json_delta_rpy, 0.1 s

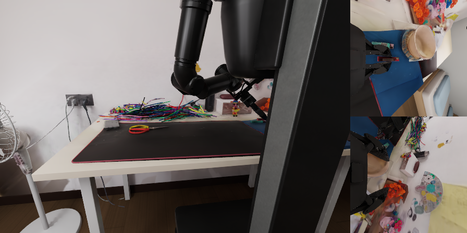R 274 -446 238, 75 29 -59, 39 -92 4, 92. L 206 -209 48, -20 -69 -69, -95 30 -2, 17. Camera -512 370 291, 95 -12 -29, -13 -99 0

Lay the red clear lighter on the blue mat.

{"left": {"position": {"x": -1.9, "y": -1.3, "z": -6.8}, "rotation": {"roll": -0.1, "pitch": 0.4, "yaw": 0.2}, "grip": 0.00}}
